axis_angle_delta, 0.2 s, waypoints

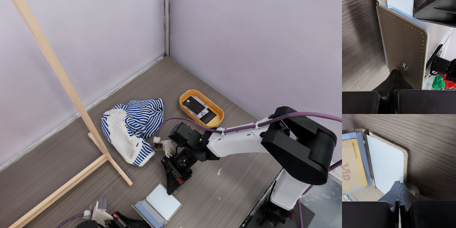R 278 -121 16, 17 71 -69, 3 -70 -71, 0. L 250 -4 46, 12 -83 -55, -2 -55 83, 0. Camera 148 6 759, 38 -39 -84, -71 -70 0

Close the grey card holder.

right position: -0.2 -0.1 -0.5; rotation: -0.76 0.51 -0.40 1.1
left position: 0.6 -1.6 1.2; rotation: 0.84 0.18 0.51 8.8; gripper: 0.0
